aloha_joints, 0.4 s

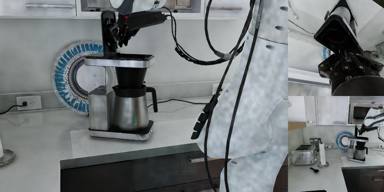R joints -25 -15 7 -120 -7 143 -4, 594 -200 395, 54 -28 -79, 23 96 -18, 18. Camera -197 557 464, 65 -72 -25, -74 -67 0
[-0.430, -0.261, 0.116, -2.093, -0.119, 2.494, -0.070, 0.21]

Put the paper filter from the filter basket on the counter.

[-0.447, -0.239, 0.165, -2.117, -0.190, 2.503, 0.018, 0.21]
